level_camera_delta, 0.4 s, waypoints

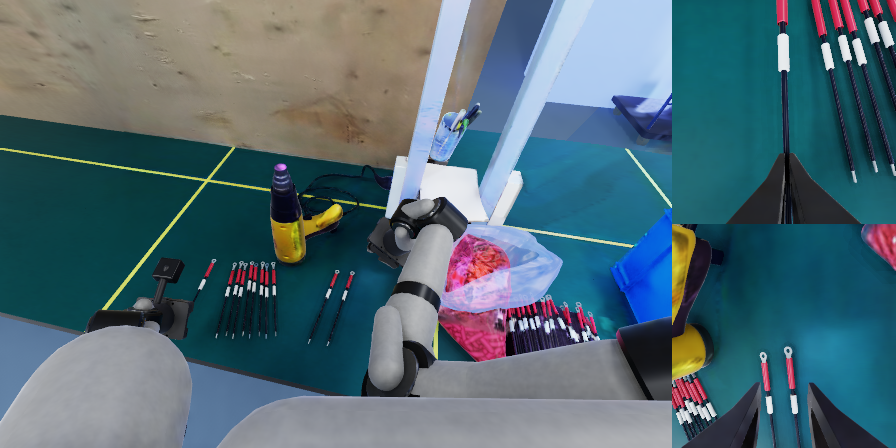R 101 580 487, -31 85 42, 80 48 -37, 30. L -306 631 357, 9 81 58, 99 -1 -14, 3. Base. Camera 690, 1 71 70, 100 -2 0

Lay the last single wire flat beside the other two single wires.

R500500500500500500501 L645499467498512502497 B500500501
